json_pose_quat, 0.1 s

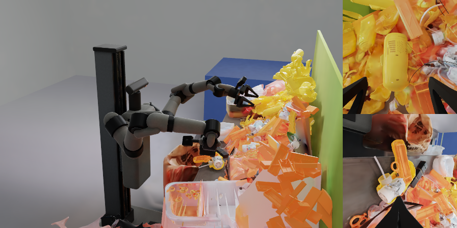R 436 -107 125, -28 68 -67, -14 67 73, 0. L 556 324 241, 96 1 -27, -8 -94 -34, 75. Base. Camera 869 -1565 847, -36 87 -34, 92 38 0
{"right": {"position": [0.436, -0.107, 0.125], "rotation": [0.104, 0.120, -0.907, -0.391], "gripper": 0.000}, "left": {"position": [0.556, 0.324, 0.241], "rotation": [0.114, -0.785, 0.140, -0.593], "gripper": 0.075}, "base": [0.000, 0.000, 0.000]}

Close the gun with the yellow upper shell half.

{"left": {"position": [0.556, 0.329, 0.248], "rotation": [0.118, -0.782, 0.133, -0.598], "gripper": 0.076}}
